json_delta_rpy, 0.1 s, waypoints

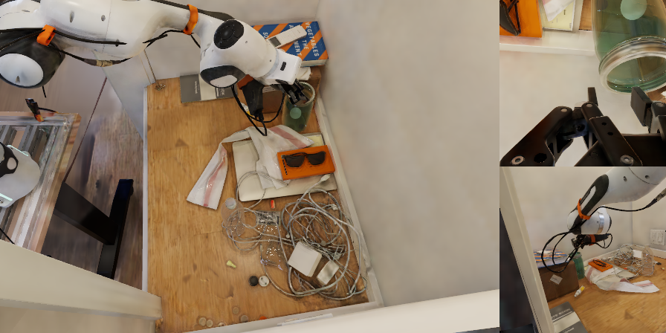R 874 228 201, 59 19 -79, -29 96 1, 40. Camera 731 -393 946, -1 45 -89, 100 2 0

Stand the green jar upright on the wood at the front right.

{"arm": {"position": {"x": 5.3, "y": 0.1, "z": -0.8}, "rotation": {"roll": -0.6, "pitch": -1.0, "yaw": 0.4}}}
